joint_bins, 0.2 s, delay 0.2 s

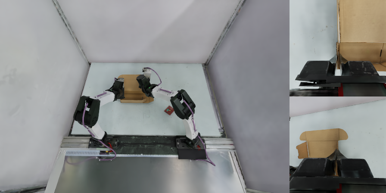R joints 44 121 87 0 30 32, 454 37 116, 87 13 -48, 4 -98 -20, 2. L joints -18 97 52 -8 -12 -13, 371 213 45, 62 1 -79, -1 -100 -2, 8. Camera -179 2 985, 50 2 -87, 1 -100 -1

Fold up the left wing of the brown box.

127 126 125 130 125 128 1 128 128 128 128 129 128 2
